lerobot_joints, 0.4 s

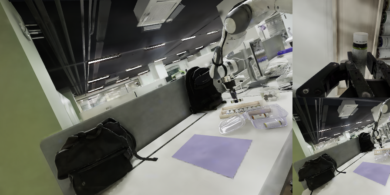R joints -30 48 -8 -88 10 133 -65, 563 -416 76, -2 1 -100, -38 93 2, 22. Camera 53 587 430, 88 -47 -6, -45 -80 -39
{"j1.pos": -29.8, "j2.pos": 47.7, "j3.pos": -7.8, "j4.pos": -87.6, "j5.pos": 9.6, "j6.pos": 133.4, "j7.pos": -64.6, "grip.pos": 27}

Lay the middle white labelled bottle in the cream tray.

{"j1.pos": -30.8, "j2.pos": 54.1, "j3.pos": -6.8, "j4.pos": -84.7, "j5.pos": 10.2, "j6.pos": 138.1, "j7.pos": -65.0, "grip.pos": 0}
